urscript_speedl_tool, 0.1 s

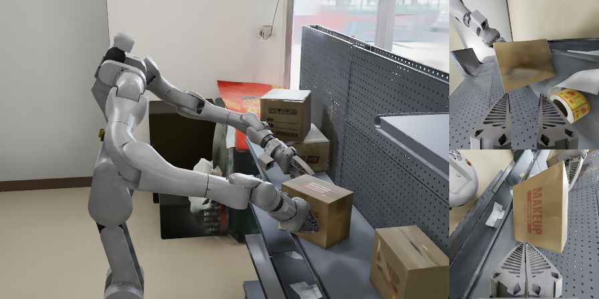R 285 781 1416, 60 62 51, 49 -78 38, 0. L 310 748 1702, 52 31 -80, 2 93 37, 81. Base. Camera 875, 0 34 94, 100 0 0

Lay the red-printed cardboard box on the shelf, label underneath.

speedl(in_tool([-0.150, 0.030, 0.034, 0.13, 0.08, -0.11]), a=5) # right
rq_move(255) # right
speedl(in_tool([0.051, 0.010, -0.072, 0.26, -0.20, 0.66]), a=5) # left
rq_move(84) # left
set_base([0.000, 0.000, 0.00])
